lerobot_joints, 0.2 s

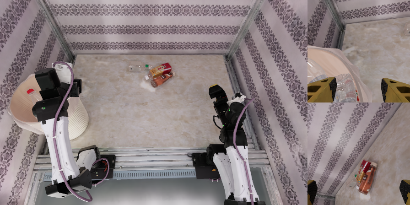R joints -1 25 29 -14 -5 60, 258 -297 263, 98 6 -18, -12 -50 -85, 93. L joints 15 54 77 -56 6 15, 267 359 352, 83 14 -54, 4 -98 -18, 50. Camera -181 25 950, 49 -3 -87, -3 -100 2
{"right_j1.pos": -1.5, "right_j2.pos": 24.7, "right_j3.pos": 29.1, "right_j4.pos": -14.3, "right_j5.pos": -5.4, "right_j6.pos": 59.6, "right_grip.pos": 100, "left_j1.pos": 14.5, "left_j2.pos": 54.5, "left_j3.pos": 77.4, "left_j4.pos": -55.6, "left_j5.pos": 5.6, "left_j6.pos": 15.5, "left_grip.pos": 53}

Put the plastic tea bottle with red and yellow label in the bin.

{"right_j1.pos": -1.5, "right_j2.pos": 24.7, "right_j3.pos": 29.1, "right_j4.pos": -14.3, "right_j5.pos": -5.4, "right_j6.pos": 59.6, "right_grip.pos": 100, "left_j1.pos": 5.3, "left_j2.pos": 59.3, "left_j3.pos": 78.9, "left_j4.pos": -54.1, "left_j5.pos": -0.7, "left_j6.pos": 11.9, "left_grip.pos": 49}
